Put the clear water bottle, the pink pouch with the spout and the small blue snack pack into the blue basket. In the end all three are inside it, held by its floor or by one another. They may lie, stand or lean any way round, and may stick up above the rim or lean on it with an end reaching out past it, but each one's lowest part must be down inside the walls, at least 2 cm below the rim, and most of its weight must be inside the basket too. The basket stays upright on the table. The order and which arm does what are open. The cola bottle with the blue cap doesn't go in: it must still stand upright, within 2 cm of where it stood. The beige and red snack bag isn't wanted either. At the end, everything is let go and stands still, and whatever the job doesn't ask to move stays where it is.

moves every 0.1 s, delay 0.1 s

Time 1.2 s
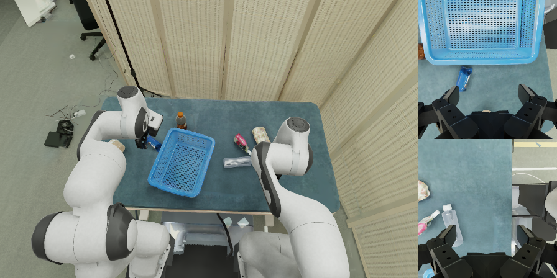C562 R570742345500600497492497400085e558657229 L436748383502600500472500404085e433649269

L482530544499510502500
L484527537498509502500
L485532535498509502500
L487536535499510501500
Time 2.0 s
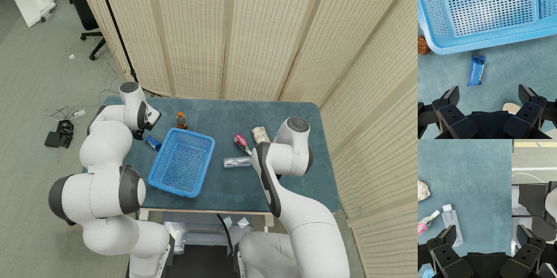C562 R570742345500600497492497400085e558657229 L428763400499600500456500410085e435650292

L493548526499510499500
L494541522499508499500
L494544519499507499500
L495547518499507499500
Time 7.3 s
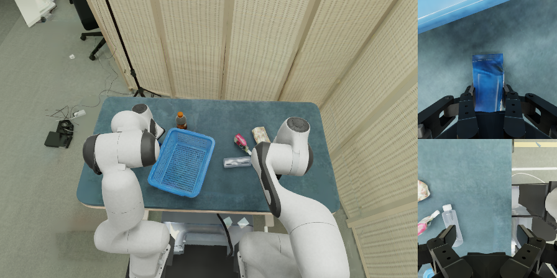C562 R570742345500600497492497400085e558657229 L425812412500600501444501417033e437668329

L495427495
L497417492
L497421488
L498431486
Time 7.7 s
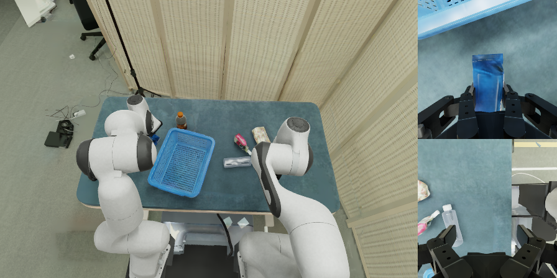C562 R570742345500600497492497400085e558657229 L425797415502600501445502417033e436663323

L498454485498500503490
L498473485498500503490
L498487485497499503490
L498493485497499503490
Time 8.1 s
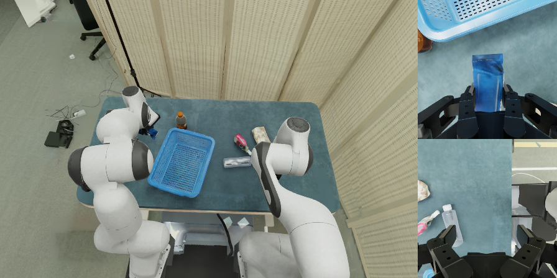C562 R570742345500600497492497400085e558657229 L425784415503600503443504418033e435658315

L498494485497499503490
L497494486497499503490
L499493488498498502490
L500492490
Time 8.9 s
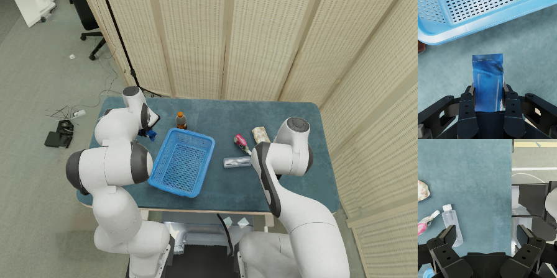C562 R570742345500600497492497400085e558657229 L424782411500600500444500417033e435657312

L499503501
L499503502
L500503503
L500502503
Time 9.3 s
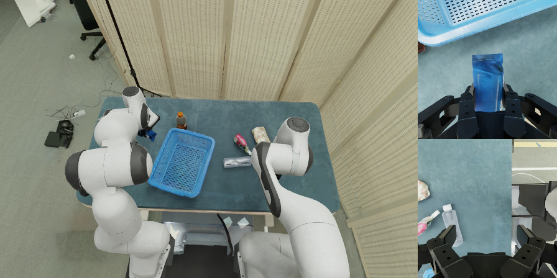C562 R570742345500600497492497400085e558657229 L424781411500600500444500417033e435656311

L500502503
L500502503
L500502503
L500502503
L507493495500498501490
L514483487500495501490
L524481476500493500490
L531479465500491500490
L535479457500491499490
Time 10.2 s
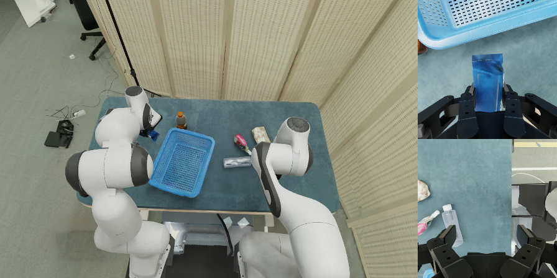C562 R570742345500600497492497400085e558657229 L428780409499600500449499414033e436655309

L526483463500494499490
L525486462501494499490
L525489460501493500490
L529491457501492500490
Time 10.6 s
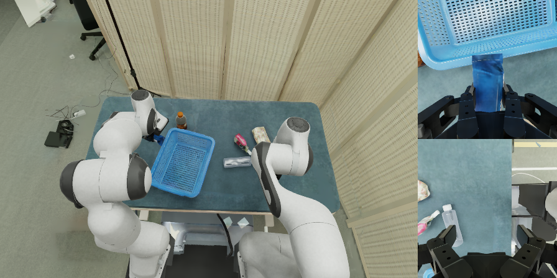C562 R570742345500600497492497400085e558657229 L436777400499600499455499410033e437652300

L524492466501494500490
L526493466501494499490
L526493465502493500490
L529495461502492500490
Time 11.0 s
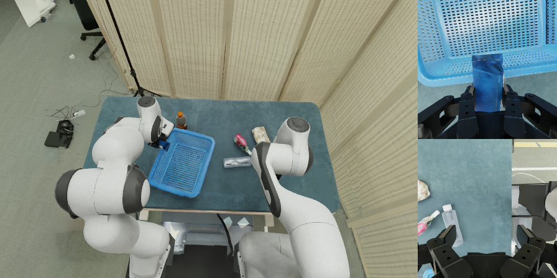C562 R570742345500600497492497400085e558657229 L443776391499600498462498407032e437650292

L523495468502494500490
L524497467503494500490
L525500466503493500490
L528503462503491500490
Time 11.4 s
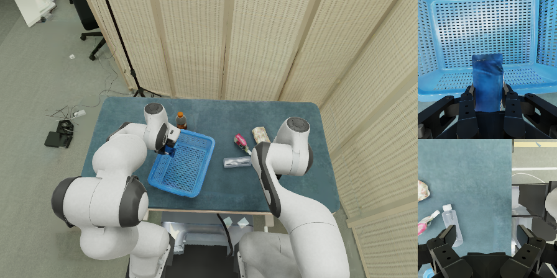C562 R570742345500600497492497400085e558657229 L451776382499600497469497405032e437649286

L522502470503494499490
L522507470503494499490
L522512470503493499490
L526517467503491499490
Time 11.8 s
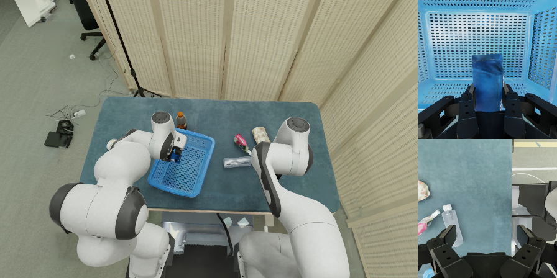C562 R570742345500600497492497400085e558657229 L458779374498600498475497403032e438649281

L527525467502490499490
L525531469502490498490
L523535473502490498490
L518541479501489497490
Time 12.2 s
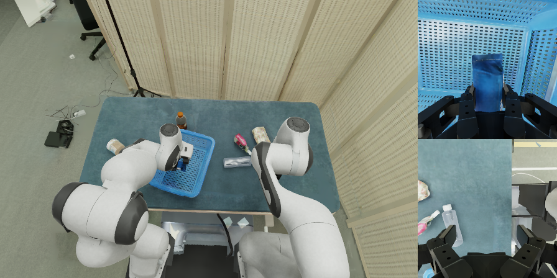C562 R570742345500600497492497400085e558657229 L464786365497600499484499401032e439649280

L515546484500489498490
L513547489499490498490
L510539493499492498490
L508534496499495498490
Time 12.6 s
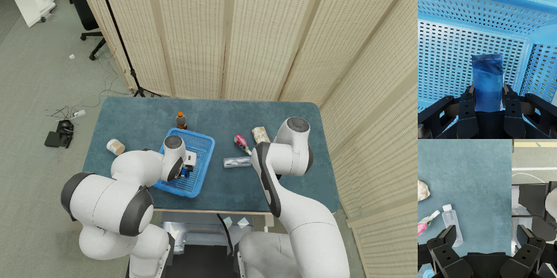C562 R570742345500600497492497400085e558657229 L468797360498600500493500400032e441649286

L505529498500497499490
L504525500
L504522500
L503520500
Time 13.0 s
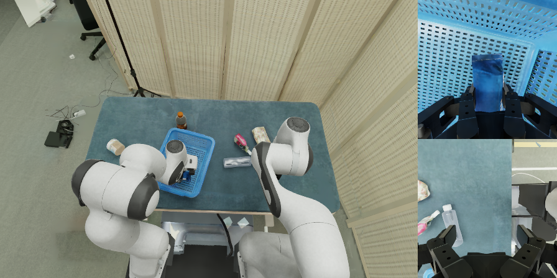C562 R570742345500600497492497400085e558657229 L469804358499600500496500400032e444651295

L502515501
L502514502
L501513503
L501514504
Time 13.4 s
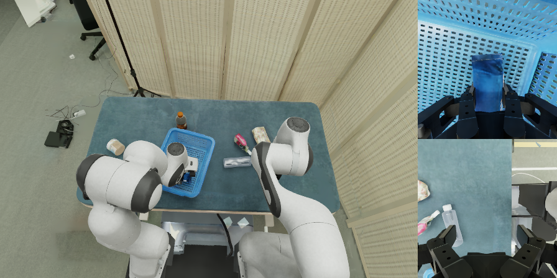C562 R570742345500600497492497400085e558657229 L469808358499600500496500400032e445652299

L501515504
L500513504
L500511504500499499527
L501508504500499499527
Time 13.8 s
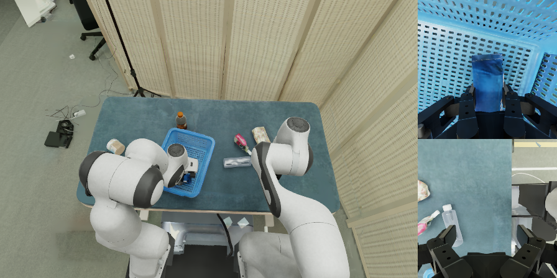C562 R570742345500600497492497400085e558657229 L469810357499600500496500400032e446653302

L501506504500499499527
L501505505500499499520
L500505504500499499507
L500505503
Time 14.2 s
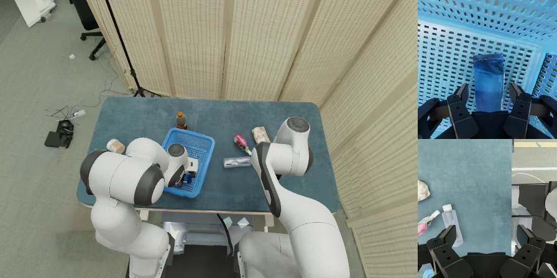C562 R570742345500600497492497400085e558657229 L470811358499600500496500400059e446654303

L499505502
L499503501
L499501501
hold
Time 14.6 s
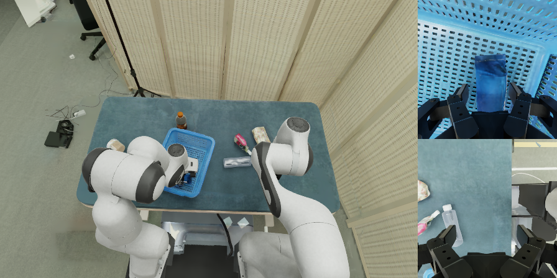C562 R570742345500600497492497400085e558657229 L470812358499600499497499400059e446655305

hold
L501498499
L501498499
hold
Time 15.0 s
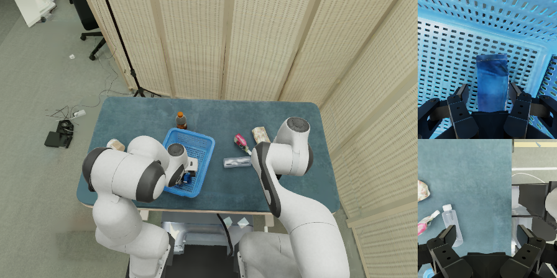C562 R570742345500600497492497400085e558657229 L470812359500600499498499400059e446655306

hold
hold
L499498500
L499499500
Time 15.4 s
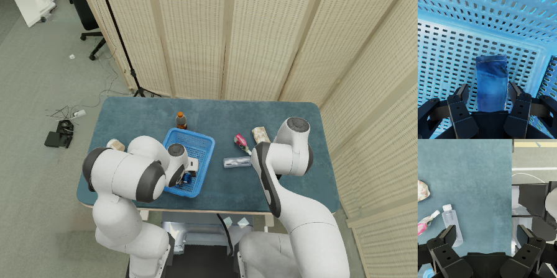C562 R570742345500600497492497400085e558657229 L470812359500600499497499400059e446655306

L499499500
hold
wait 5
R514500495 L500484500
R529501491501500500500 L501469500501499500500
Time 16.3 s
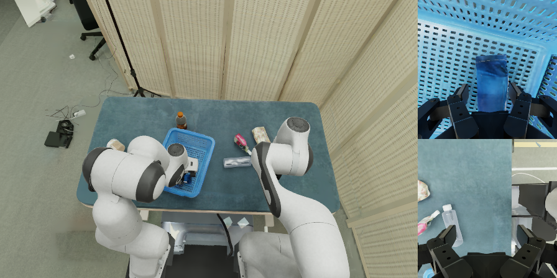C562 R570742345500600497492497400085e558657229 L470812359500600499497499400059e446654305

R530501490 L501468499
R534502488 L504458500500499501500
R534502486502499500500 L507453499500498501500
R535503484 L509449498
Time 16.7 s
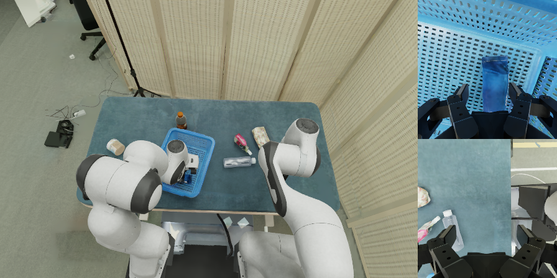C562 R577742344498600497491497400085e558657229 L471804360500600500498500400059e445652297

R527503486 L508460498
R521505487502498499500 L515462500500499501526
R517506489502498498500 L522464501499499501526
R516507490502498498500 L529462503499498500525
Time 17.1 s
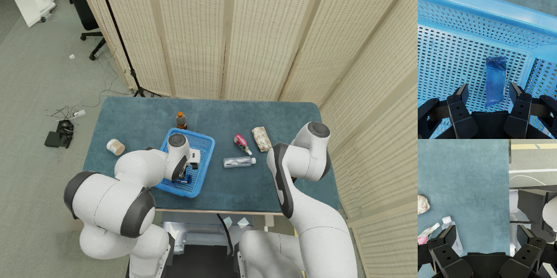C562 R584743342498600498490497401085e557657228 L473792361500600501499501400066e442649285

R514507491502498498500 L525470502499497500513
R511505493502498499500 L530473504499496500500
R508504494502498499500 L534476504499496501500
R507502495502498499500 L541476506498495501500
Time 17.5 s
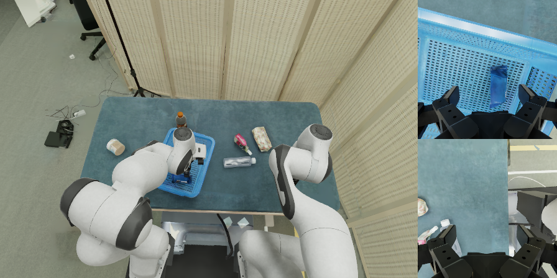C562 R586744340498600498490497400085e557658227 L481784364501600501498501400085e442649280

R506502495502498498500 L534482504498496501500
R506502495502498498500 L537486507498496501500
R505502495 L539491509498495501500
R504501496 L545494511498495501500
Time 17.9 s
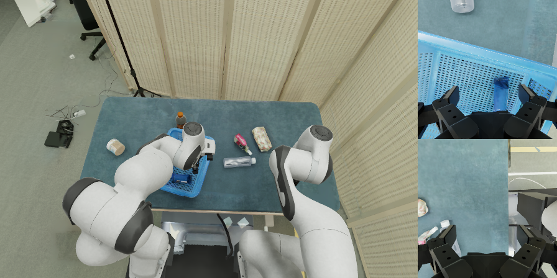C562 R587745340499600498492498400085e557658227 L490777366501600502500502400085e443649279

R502500498 L537500509497496501500
L540504511497496502500
L541507514497496502500
L546508517497495503500
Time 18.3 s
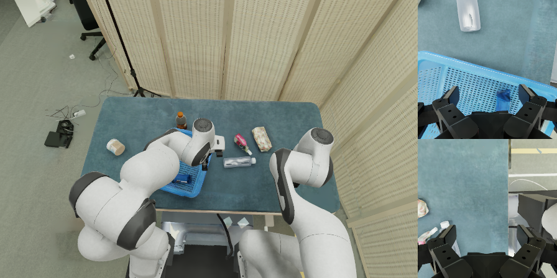C562 R588745339499600500492500400085e556659225 L501774368502600502502502400085e445649283

L537508514497496503500
L539510515497496503500
L540511516498496504500
L545512518498496504500
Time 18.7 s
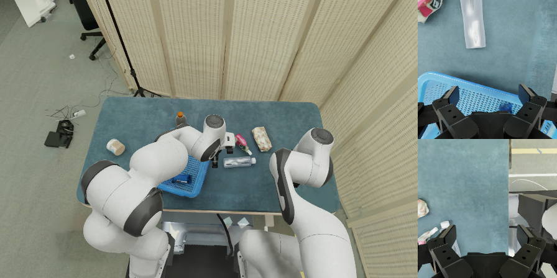C562 R588745339499600500492500400085e556659225 L512774371503600501504501400085e449651290

L537511514498497504500
L539514515498497503500
L539517516499496504500
L543519518499496504500
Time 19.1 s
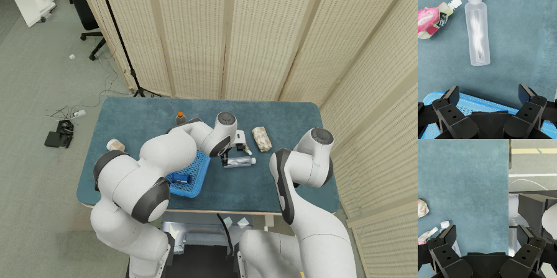C562 R588745339499600500492500400085e556659225 L524775375503600500505500400085e453654299

L535517514499496504500
L535523514499496504500
L534528515499496504500
L534531515500496504500
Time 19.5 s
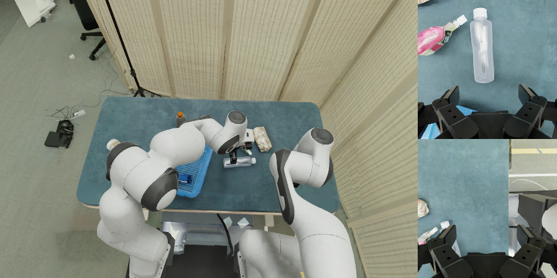C562 R588745339499600500492500400085e556659225 L534779378503600500507500400085e457658307

L528527513500497504500
L521529512500497504500
L515528511501497504500
L511527510501497504500
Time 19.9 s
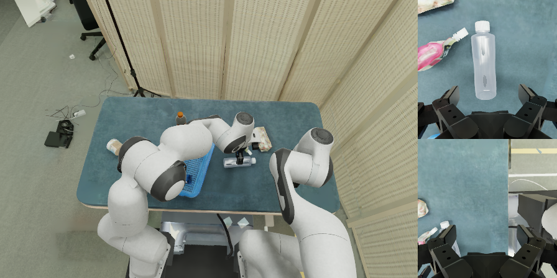C562 R588745339499600499492499400085e556659225 L542785379502600498507498400085e462662314

L510524509502497503500
L510522509502497503500
L508517508503497503500
L507516507503497503500
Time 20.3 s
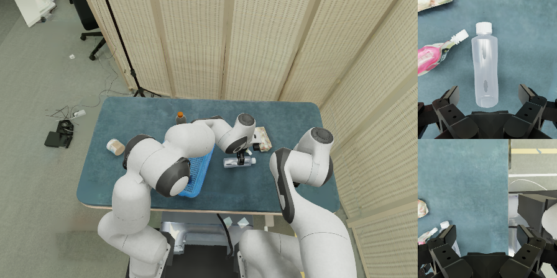C562 R588745339499600499492499400085e556659226 L543790380502600497508497400085e464665317

L506516506503498503500
L505517506503498503500
L505519506503498503500
L505518506502498503500
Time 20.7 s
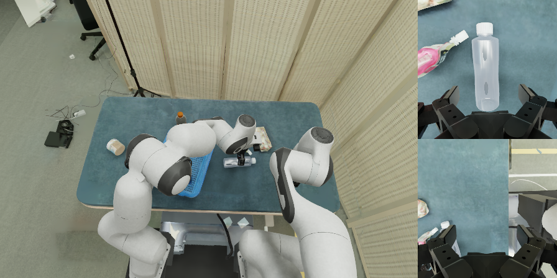C562 R588745339500600499492499400085e556659226 L544792381502600498508498400085e465666318

L505515506502498503500
L505512506503498502500
L505510506503498502500
L504509506503498503500
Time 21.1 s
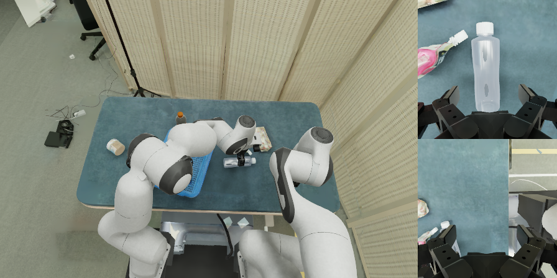C562 R588745339500600499492499400085e556659226 L544794381501600498508498400085e466668319

L504508504502498502500
L504506503
L502504502
hold
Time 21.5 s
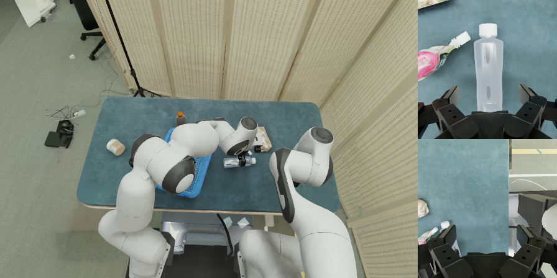C562 R588745339500600499492499400085e556659226 L545796382500600500510500400085e467669320

L498499501
L498498500
L499498499
L499498499
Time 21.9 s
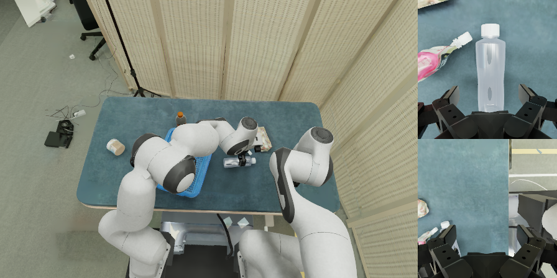C562 R588745339500600499492499400085e556659226 L545797382500600500510500401085e468670321

L499498498
L499498498
L499498498
L499498498
L499498498
L499510497
L500521495
L501532495500499500500
L502541496
L503541499
L503537501
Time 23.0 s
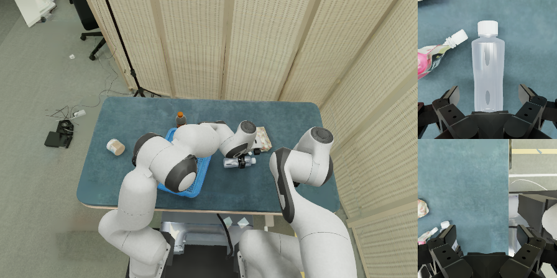C562 R588745339500600499492499400085e556659226 L545803381500600500511500401085e469671322

L503531503
L504525505
L504518506500500501460
L504513506500500501460
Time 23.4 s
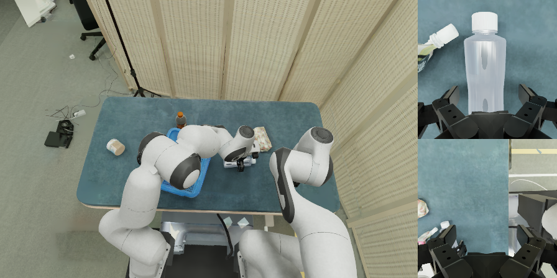C562 R588745339499600499492499400085e556659226 L545811380500600500511500401084e471675325

L504510506500500501460
L504508506501500501460
L503508504500500501460
L502509503500499501460
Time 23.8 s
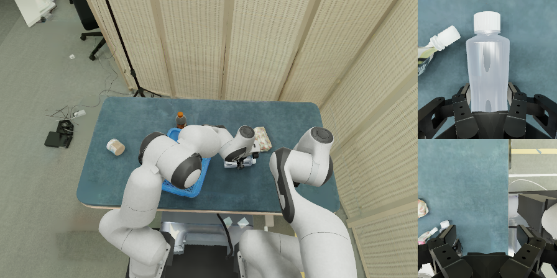C562 R588745339499600499492499400085e556659226 L546812381500600500511500401049e472676326

L502509503500499501460
L502509503500499501460
L500494501
L498480499
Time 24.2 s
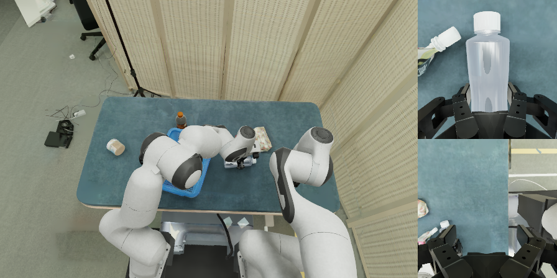C562 R588745339499600499492499400085e556659226 L546812381500600501511501401049e473676325

L492460500
L487440500
L476423501
L477431499
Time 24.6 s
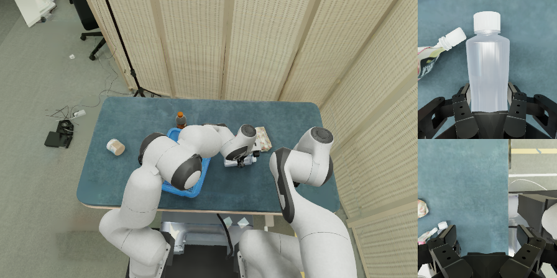C562 R588745339499600499492499400085e556659226 L545807383498600501512501401049e471674324

L469429496
L465438492498502498490
L463443489497503498490
L470457488497503498490
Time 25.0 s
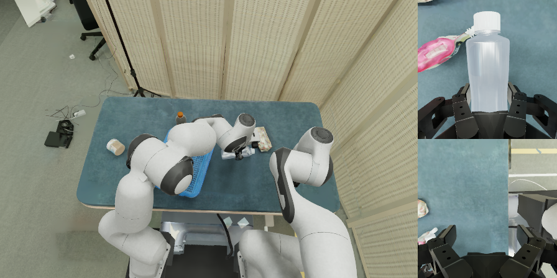C562 R588745339499600499492499400085e556659226 L540791386498600502514502401049e466667318

L479469486497503499490
L487479485498503499490
L493485484497503498490
L494486485497503498490
